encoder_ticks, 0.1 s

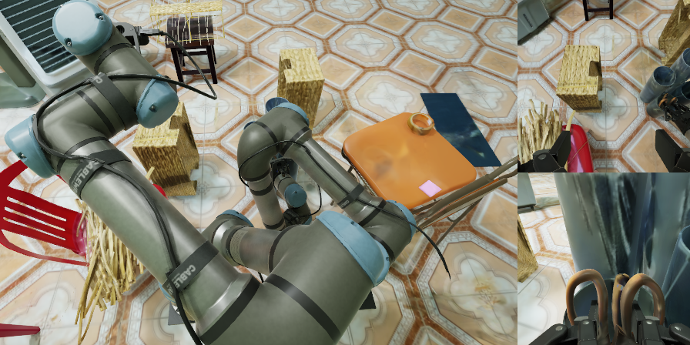R joints -50 -166 -125 79 70 11, 557 -43 231, 85 25 -47, 29 -96 1, 35. L joints -45 -53 -110 -84 71 40, 377 278 801, 51 1 -86, 1 -100 -1, 88. Camera -189 47 1292, 55 -4 -83, -7 -100 0
1480,155,629,2952,2847,2176,35,1531,1448,796,1089,2855,2504,88

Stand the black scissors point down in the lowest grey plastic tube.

1478,156,626,2951,2855,2175,50,1531,1448,796,1089,2855,2504,88
